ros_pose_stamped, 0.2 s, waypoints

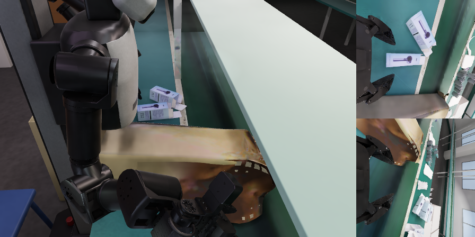R 381 -442 217, 75 31 -59, 38 -93 -1, 92. L 76 370 108, 54 -14 -83, 12 -96 24, 92. Camera 181 -809 818, 6 81 -58, 100 -7 0
right_pose: {position: {x: 0.3808, y: -0.4416, z: 0.2172}, orientation: {x: -0.874, y: -0.169, z: -0.445, w: 0.093}}
right_gripper: {position: 0.0924}
left_pose: {position: {x: 0.0759, y: 0.3703, z: 0.1085}, orientation: {x: 0.952, y: 0.090, z: 0.275, w: 0.101}}
left_gripper: {position: 0.0924}

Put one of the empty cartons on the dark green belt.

left_pose: {position: {x: 0.0836, y: 0.3689, z: 0.0962}, orientation: {x: 0.951, y: 0.087, z: 0.278, w: 0.103}}
